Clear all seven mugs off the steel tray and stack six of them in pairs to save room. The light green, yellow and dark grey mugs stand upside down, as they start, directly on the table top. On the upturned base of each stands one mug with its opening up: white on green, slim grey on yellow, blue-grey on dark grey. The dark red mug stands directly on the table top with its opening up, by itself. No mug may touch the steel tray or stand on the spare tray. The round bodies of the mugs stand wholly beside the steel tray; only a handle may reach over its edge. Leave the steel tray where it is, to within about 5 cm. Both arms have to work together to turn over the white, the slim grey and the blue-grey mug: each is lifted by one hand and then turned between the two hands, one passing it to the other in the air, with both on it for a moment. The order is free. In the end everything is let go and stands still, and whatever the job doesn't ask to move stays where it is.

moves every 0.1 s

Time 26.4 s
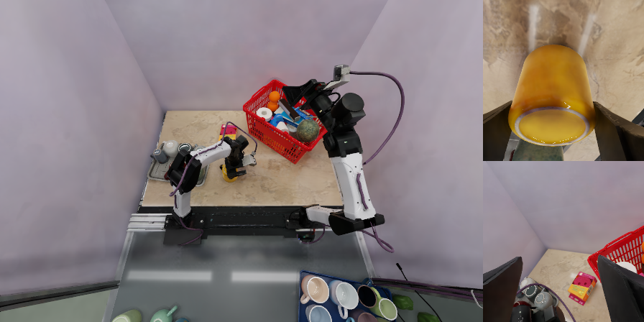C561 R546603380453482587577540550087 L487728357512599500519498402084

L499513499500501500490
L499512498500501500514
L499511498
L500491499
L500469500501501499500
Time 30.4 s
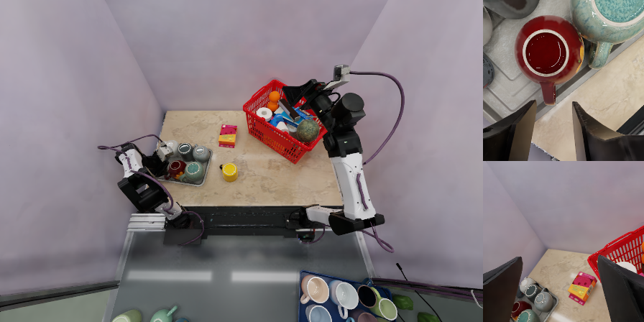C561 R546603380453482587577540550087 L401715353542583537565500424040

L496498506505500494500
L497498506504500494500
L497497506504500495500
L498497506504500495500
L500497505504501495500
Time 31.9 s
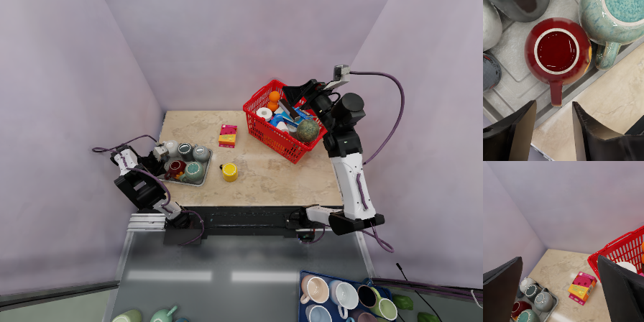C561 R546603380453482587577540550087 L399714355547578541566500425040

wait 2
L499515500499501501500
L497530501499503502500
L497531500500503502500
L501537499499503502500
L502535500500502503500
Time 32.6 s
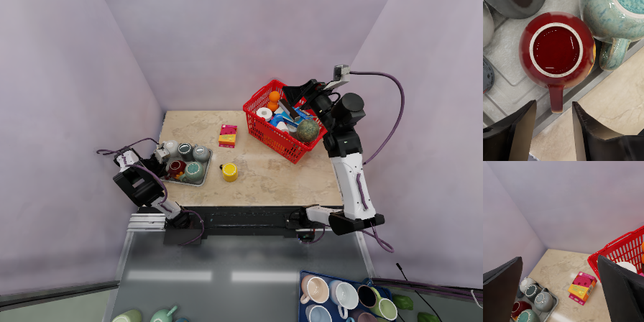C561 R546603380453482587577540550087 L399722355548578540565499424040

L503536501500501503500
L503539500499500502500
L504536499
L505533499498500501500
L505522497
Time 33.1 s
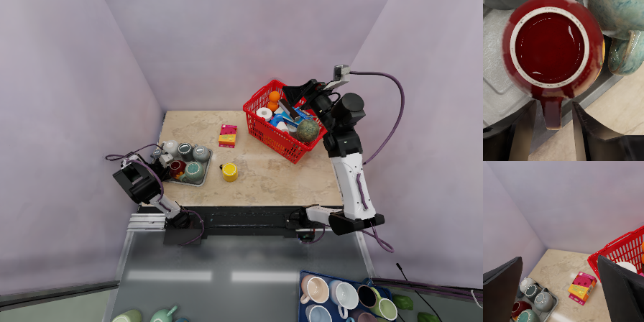C561 R546603380453482587577540550087 L399733355548578540564499423040

L505514496497500500500
L505507495497499500460
L505505495497499500460
L504505495497499500475
R500499500 L504504496498499500485
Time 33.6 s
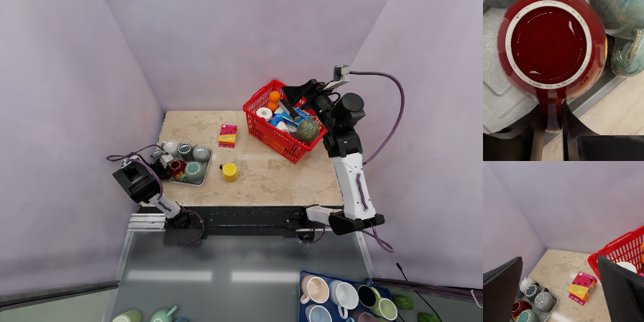C561 R546603380453482587577540550087 L399734355548578540564499423016

R493501495500496503465 L504504495497499500485
R486504491501493506465 L505503495497500500485
R481507489500491508475 L502488494498499500490
R477507487500489509500 L499474493
R478501487502490510500 L496463494499499501490
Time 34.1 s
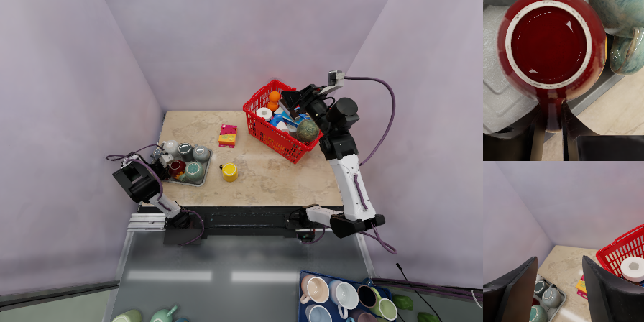C561 R542607379449482584572545553053 L399732354548579538564498423016

R479501487502490510500 L498450494501500500490
R478503487502490510500 L499443494
R478503487501489511500 L501441493
R482500489502491509500 L504455493
R483500489501491509500 L506456494502500498490
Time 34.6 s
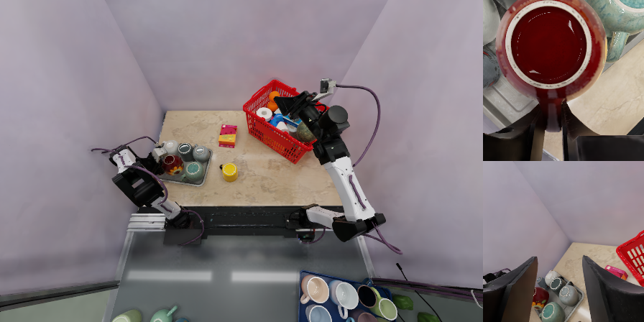C561 R536611377444479580563552557053 L396717354547579539564500423016

R483501488501491509500 L507454495502499497490
R480505487501490509500 L506446497504499497490
R483503488501491508500 L505452500505499498490
R483502488501491508500 L514452501506499496490
R484502488501491508500 L523451502506499493490
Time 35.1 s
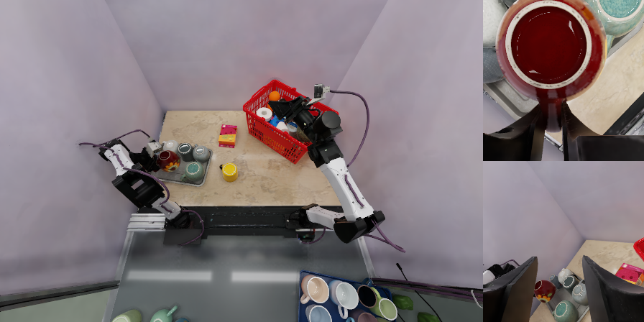C561 R531615375440476576554558561053 L395704353548579539565499424016

R482505486501490509500 L527445505506499491490
R484504487501491508500 L526449506507500492490
R484503488501491508500 L534451507507499489490
R483502487501490509500 L542454506507498486490
R481505487500489509500 L547451508508497485490
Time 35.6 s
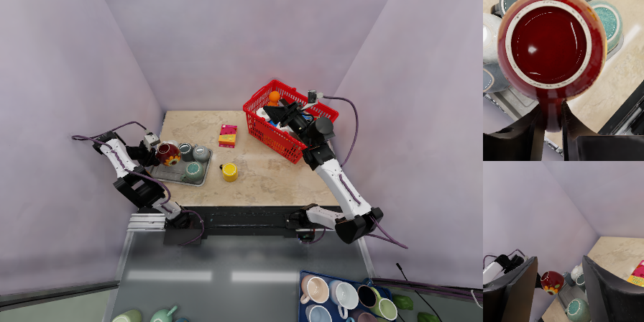C561 R525620373436473572544564563053 L401691356553574542565497424016

R485504488500491507500 L538457507508497488490
R484507491499491507500 L543464505507497485490
R483511493499491508500 L549472502505498482490
R479518495497489508500 L558477501503499478490
R478520495496488508500 L564477498503500476490
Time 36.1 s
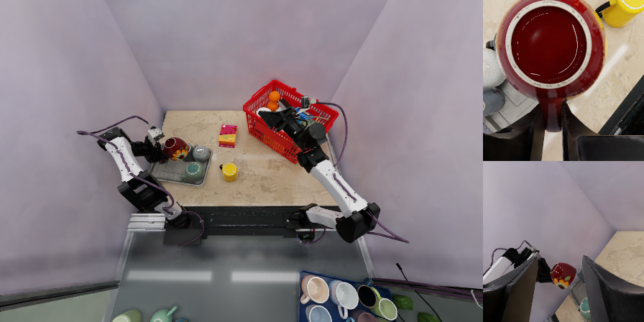C561 R520625372432470567534569565053 L414683357562565544564491424016

R479516493497488509500 L563476496503500475490
R481512490498489510500 L559474496503500475490
R481509487499488510500 L558472499504500475490
R482509486499488511500 L558471500504501474490
R484508487499489510500 L554472501505501475490
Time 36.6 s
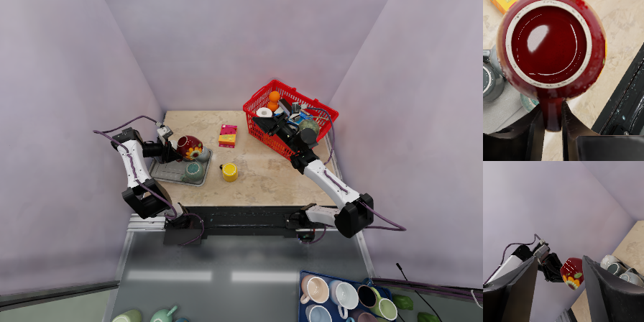C561 R514632371428467561520574564053 L433678355575551542559476423016

R484509486499488510500 L553470502505502474490
R485508486499488511500 L553468503506502473490
R486507486499489510500 L547469505507503475490
R486509485499488510500 L548468502506504474490
R486508485499488511500 L548466501505506474490
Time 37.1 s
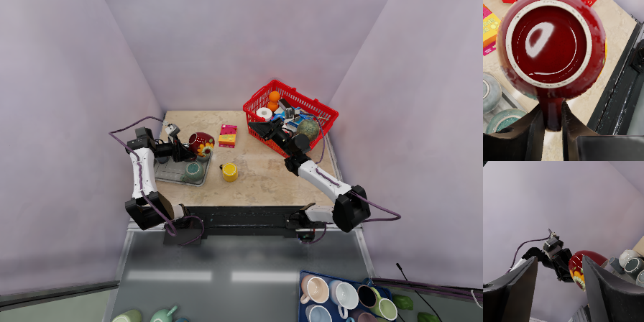C561 R510636368426461555505578563053 L449674355585533541552463423016

R488507486499489510500 L543468499505507476490
R487511486498489510500 L545466503505506476490
R487513486497488510500 L545465508507504476490
R489510487498490508500 L537469508507503480490
R489511488498490507500 L540469511507503479490
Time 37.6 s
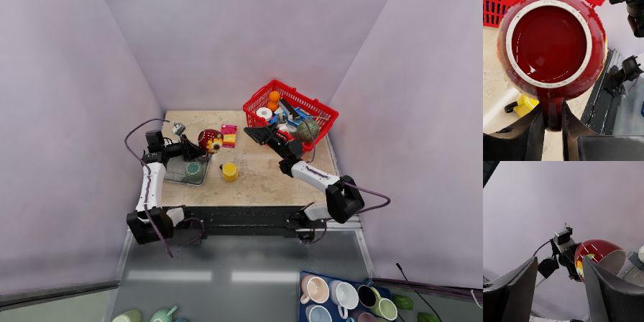C561 R506642366425457550493580559053 L461672357590518540543451424016

R491508488499491506500 L541468511508502478490
R491508488499492506500 L541467512509501478490
R491511490498492505500 L538467512510500479490
R493507491499494504500 L534466512511499481490
R496502492500495504500 L528467512512497483490
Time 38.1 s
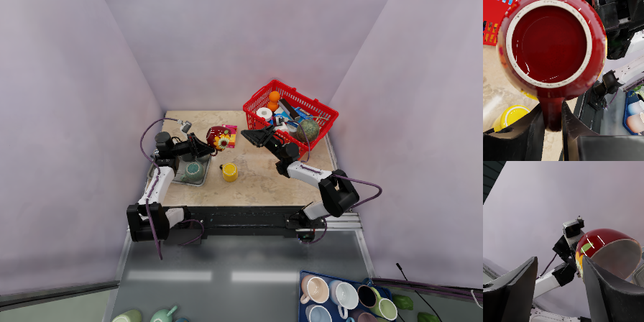C561 R504645365425453546484581557053 L472670359594503534529441425016

R497500492500496504500 L522466510513496485490
R497500493500497503500 L515465507515495488490
R496502494499497503500 L509465507516494490490
R496503496499497502500 L507469507515493491490
R496503496499497502500 L508474507513494491490
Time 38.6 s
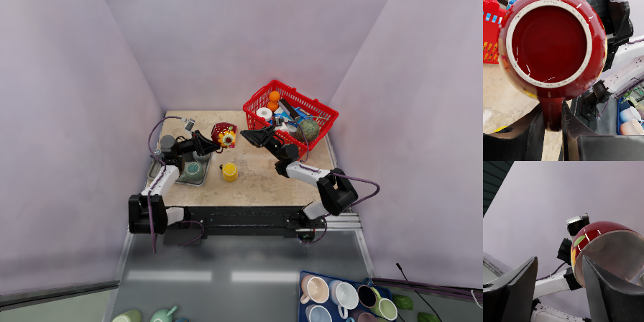C561 R503644364425450544480579557053 L478665360595493531522442421016

R497503497 L506477507511493492490
R498502497 L503479506511493493490
R498502497 L501480506510492494490
R498503497 L500482506510492494490
R498503498 L500483506509492495490
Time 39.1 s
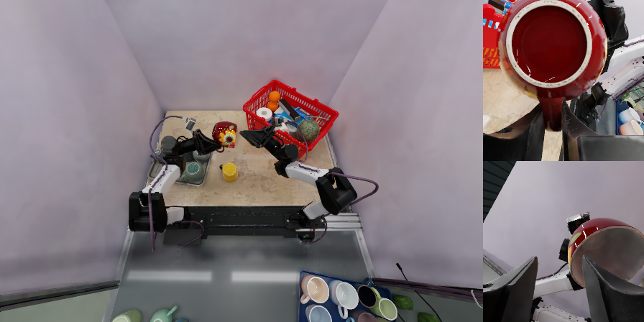C561 R503644364425449543478579557053 L479664360595491530520443420016

R498503499 L500483506509492495490
R499502500 L500484506509492495490
L499484505509493496490
L498485504508494497490
L498486502508496498490
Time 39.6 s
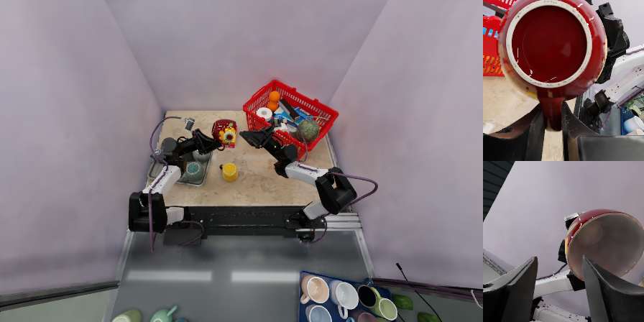C561 R503644363425449543478580556053 L479662362593488535523444420016

L499490501506498498490
L499495500504499499490
hold
L500502501
L500504501
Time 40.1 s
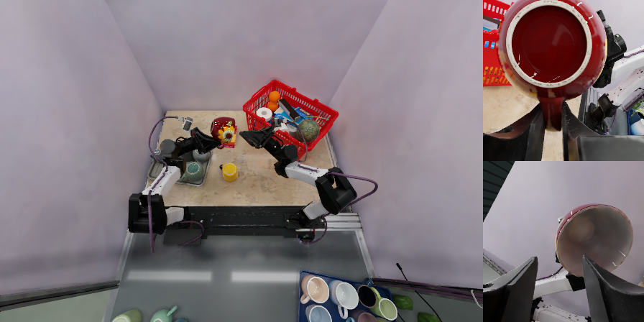C561 R503644363425449543478580556053 L479659362592484536523450417016

L500504501
L500504501
L500503501
L500502501
L500502501
L500502501
L500502501
R488495504500503502500 L500502501
R478491508500505503500 L500502501
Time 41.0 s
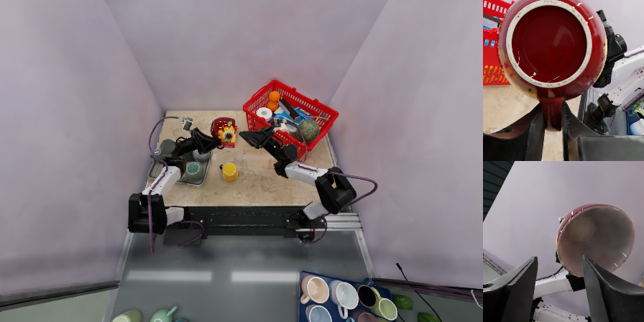C561 R501645363425450543478580555053 L479659362592484536524449417016

R478490509501505503500
R479483510503505502500
R483480510503506501500
R482481508503505501500
R482484506502504500500
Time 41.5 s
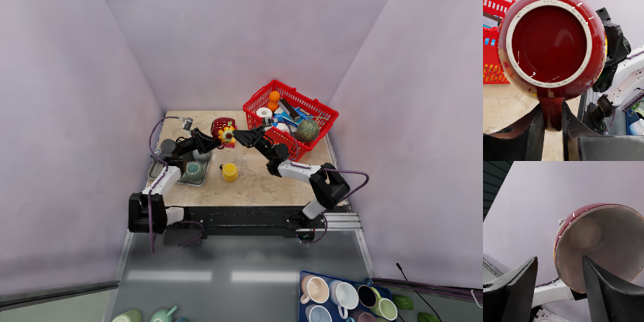C561 R492643363426448543476580555053 L479660362592484536524448418016

R485488507502503500500
R488488507501504500500
R489486506502503500500
R492487504502503500500
R495487504503503500500
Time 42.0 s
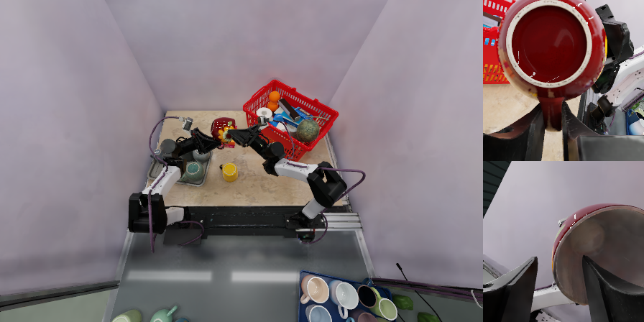C561 R488642363425449543476580555053 L479660362592484536524448418016

R498489503503503500500
R501490503503502500460
R504490502503502501460
R504490501503502501460
R504490501503502501486
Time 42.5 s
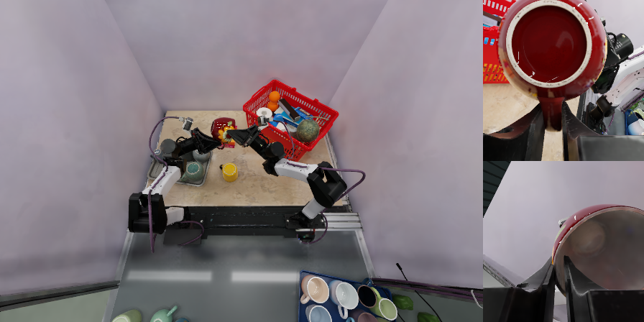C561 R488642363426449543476580555011 L479660362592484536523447418016

R504490502502502501491
R504491502502502501491
R503491502502502500491
R503491501
R503491501
R502491500
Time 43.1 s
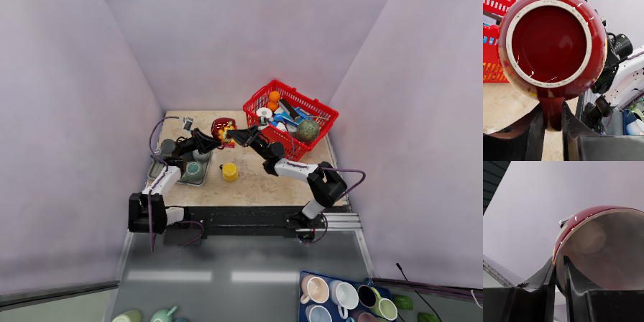C561 R488642363426448543477579556010 L479660362592484536523447418016

R502491500
R502492500
R502492500
R502493499
R503493499
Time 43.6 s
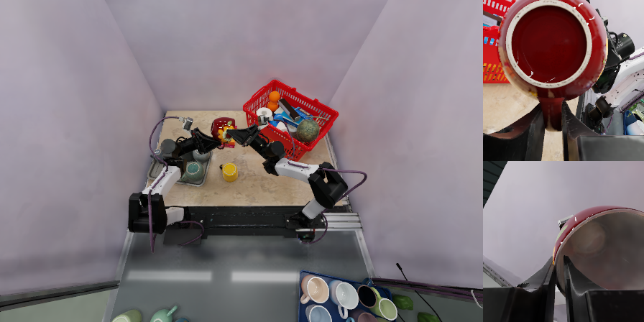C561 R488641364425450543479580557010 L479660362592484536523447419016

R503493499
R503493499
R503494499
R503494499
R503494499
R502494499
R502494499
R502494499
R502494499
R502494499
R502494499
R502494499
R502494499 L500500499501501501540
R502495499 L499500499501501501540
R501497500500500502492 L499501500498500500540
